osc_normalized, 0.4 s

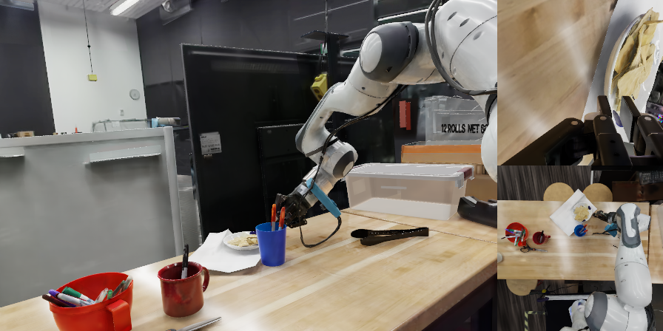R 690 -143 48, 34 69 -63, 27 57 77, 16. Camera -32 532 350, 77 -63 -11, -64 -77 -7

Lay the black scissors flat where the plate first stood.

[-0.188, -0.059, 0.544, -0.156, -0.082, 0.291, 0.64]
